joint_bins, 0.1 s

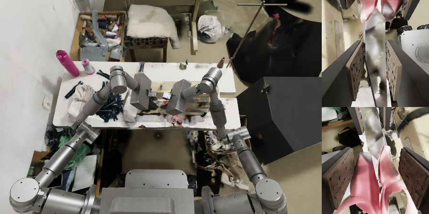R joints 152 -96 -84 -95 48 119 -20, 434 -54 308, 14 50 -85, 96 -28 0, 44. L joints 18 105 -77 -85 -54 110 21, 443 0 299, -3 -44 -90, -100 8 -1, 20. Camera 49 -46 1207, 37 1 -93, 1 -100 -1

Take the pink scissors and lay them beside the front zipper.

128 128 128 128 128 128 128 16 128 128 128 128 128 128 128 0
